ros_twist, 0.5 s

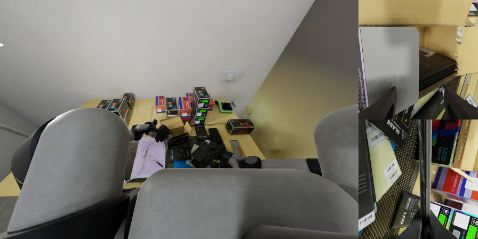R 358 -127 134, 62 60 -51, 37 35 86, 5. L 468 127 135, 42 -58 -69, 29 -64 71, 44. Base. Camera 64 58 702, 69 0 -72, 0 -100 0

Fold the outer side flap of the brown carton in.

right_twist: {linear: {x: -0.047, y: -0.042, z: -0.081}, angular: {x: 0.05, y: -0.06, z: 0.02}}
right_gripper: {position: 0.000}
left_twist: {linear: {x: 0.012, y: -0.011, z: -0.015}, angular: {x: 0.04, y: -0.01, z: -0.01}}
left_gripper: {position: 0.045}
cmd_vel: {linear: {x: 0.000, y: 0.000}, angular: {z: 0.004}}
